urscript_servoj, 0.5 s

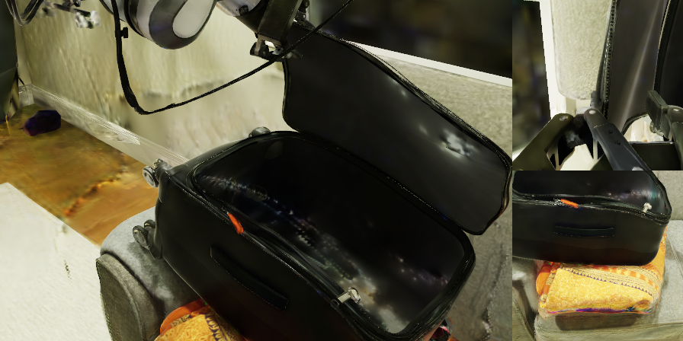R joints 34 29 -28 -98 26 176 -101, 834 104 640, 81 2 -59, -59 -2 -81, 48. Camera 112 -534 907, 61 63 -48, 72 -69 0
servoj([0.5994, 0.5124, -0.4927, -1.7130, 0.4498, 3.0788, -1.7687])
rq_move(115)

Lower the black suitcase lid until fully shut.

servoj([0.7420, 0.3731, -0.5522, -2.0142, 0.4276, 3.2464, -1.7428])
